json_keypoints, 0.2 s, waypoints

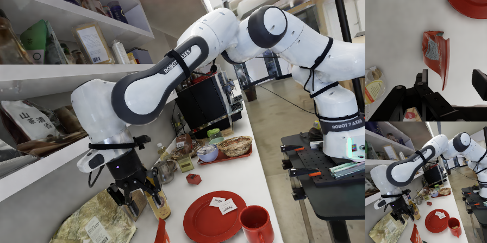R 582 468 269, 0 0 -100, -95 -33 0, 60. Camera 250 782 531, 40 -89 -19, -87 -31 -37
{"arm": {"points": [582.1, 468.8, 389.0, 620.0, 481.4, 268.9, 543.9, 455.1, 269.1]}}

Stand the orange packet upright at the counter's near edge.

{"arm": {"points": [579.2, 479.0, 375.9, 616.4, 493.1, 255.8, 541.8, 464.2, 256.0]}}
